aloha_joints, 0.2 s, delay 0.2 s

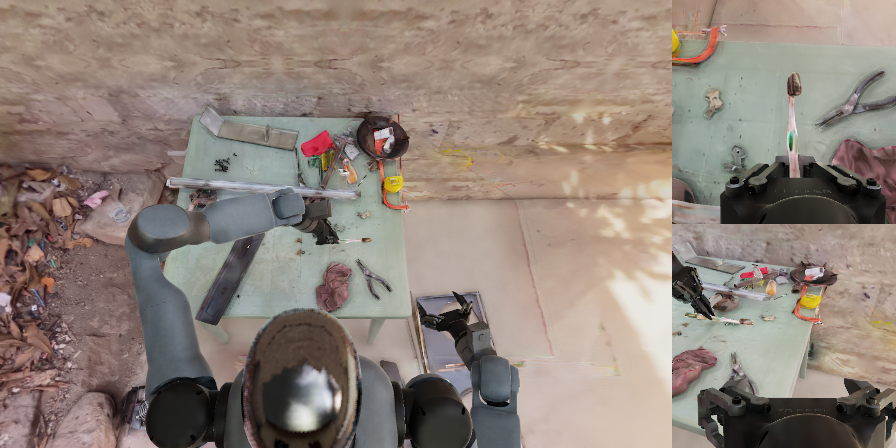R joints -116 72 70 136 25 -29 -31, 305 -328 189, 79 22 -57, 27 -96 1, 103. L joints 149 70 -87 -77 -67 23 27, 525 -61 83, 7 -47 -88, -100 -7 -4, 12. Camera -24 -28 1287, 45 -2 -89, -1 -100 2
[2.599, 1.217, -1.527, -1.346, -1.176, 0.400, 0.473, 0.11, -2.032, 1.251, 1.219, 2.374, 0.431, -0.508, -0.537, 1.00]

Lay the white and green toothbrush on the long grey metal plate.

[2.556, 0.847, -1.504, -1.728, -1.337, 0.482, 0.178, 0.00, -2.032, 1.251, 1.219, 2.374, 0.431, -0.508, -0.537, 1.00]
